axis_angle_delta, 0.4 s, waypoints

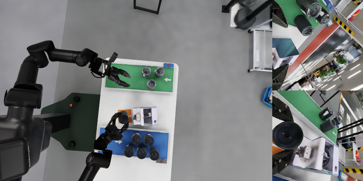R 469 157 146, 47 63 -62, 60 -74 -30, 69. L 497 387 216, 89 -30 -33, 7 -65 76, 94. Camera 542 259 1283, -2 8 -100, 99 11 -1

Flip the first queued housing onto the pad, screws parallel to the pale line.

right position: -0.4 -0.1 -3.7; rotation: -0.90 -0.41 0.18 16.1; gripper: 2.8
left position: 1.2 3.2 -1.7; rotation: 0.98 0.14 -0.12 15.8; gripper: 9.4
